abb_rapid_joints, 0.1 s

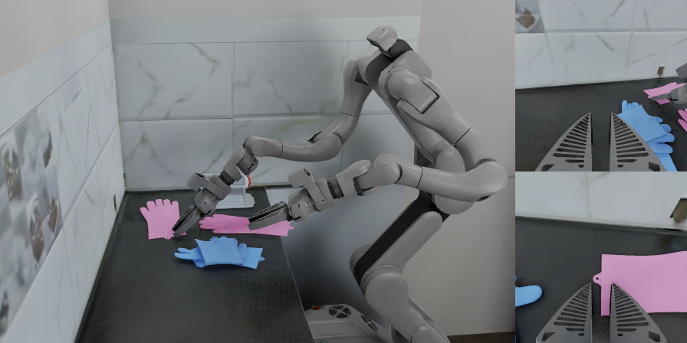R joints -32 12 -13 -84 -1 -58 -9, 693 -30 22, 70 12 -70, 16 -99 0, 31. L joints 99 29 -27 -150 -43 39 5, 458 292 192, 89 -14 -43, -15 -99 0, 31. Camera 598 1721 872, -10 -93 -34, -99 10 0
T_ROB_R: MoveAbsJ [-31.9,12.0,-12.9,-83.5,-0.8,-58.4,-9.1], vmax, fine, tool0;
T_ROB_R: g_MoveTo 30.8;
T_ROB_L: MoveAbsJ [98.6,29.0,-27.0,-149.7,-42.6,39.1,5.3], vmax, fine, tool0;
T_ROB_L: g_MoveTo 30.9;

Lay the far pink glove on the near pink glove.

T_ROB_R: MoveAbsJ [-32.0,11.8,-12.9,-82.5,-0.6,-57.1,-9.0], vmax, fine, tool0;
T_ROB_R: g_MoveTo 32.0;
T_ROB_L: g_MoveTo 31.7;
